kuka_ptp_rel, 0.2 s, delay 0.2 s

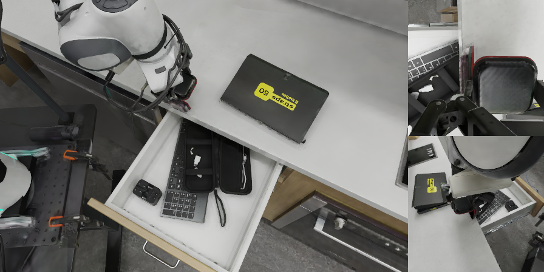R joints -41 3 59 -139 16 155 37, 517 192 88, 19 23 -95, 50 81 30, 69. Camera 557 -244 658, 2 44 -90, 100 -6 -1

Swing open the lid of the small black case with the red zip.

PTP_REL {A1 -2.32, A2 -1.80, A3 2.26, A4 -1.79, A5 17.88, A6 1.86, A7 -16.08}
GRIP(29.4)
